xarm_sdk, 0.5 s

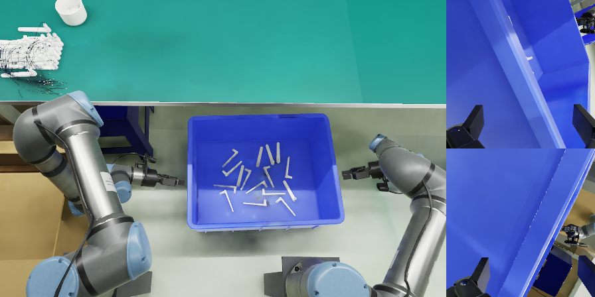R 447 -581 268, -10 93 -36, -44 29 85, 87. L 408 120 271, 4 -89 -45, -38 -43 82, 88. Camera 20 -44 1694, 36 -1 -93, 1 -100 2
right.set_servo_cartesian([447.3, -581.4, 267.9, 113.0, 22.1, -164.7])
right.set_gripper_position(848)
left.set_servo_cartesian([408.3, 119.6, 271.2, 119.0, -21.1, -8.6])
left.set_gripper_position(850)

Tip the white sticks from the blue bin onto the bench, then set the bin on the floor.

right.set_servo_cartesian([444.1, -569.3, 260.7, 109.1, 22.7, -166.3])
left.set_servo_cartesian([408.4, 107.6, 263.0, 115.1, -22.0, -7.1])
